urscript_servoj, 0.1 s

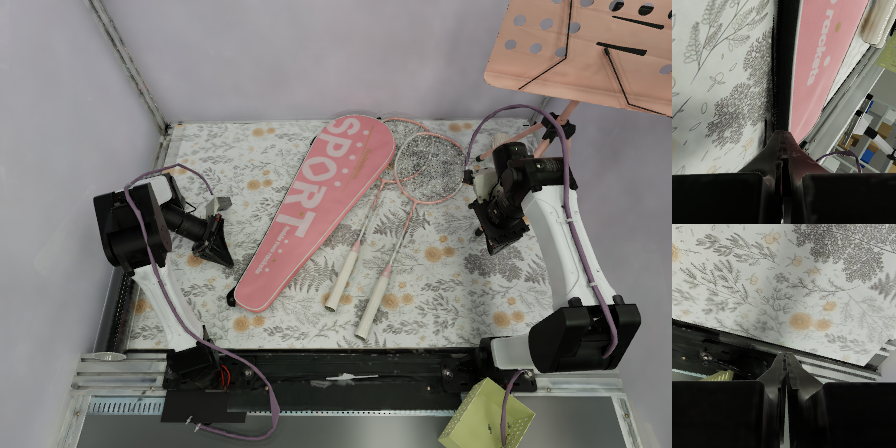R joints 2 80 80 -83 -2 -18, 217 -297 192, 16 6 -99, 35 -94 0, 0. L joints 18 123 78 -78 42 40, 259 290 41, -17 -76 -62, -8 -62 78, 0. Camera -175 -1 955, 51 3 -86, 1 -100 -3
servoj([0.0339, 1.3876, 1.4019, -1.4405, -0.0407, -0.3076]) # right
rq_move(255) # right
servoj([0.3170, 2.1427, 1.3634, -1.3652, 0.7364, 0.7038]) # left
rq_move(255) # left

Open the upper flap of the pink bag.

servoj([0.3121, 2.1538, 1.3118, -1.3152, 0.7888, 0.7274]) # left
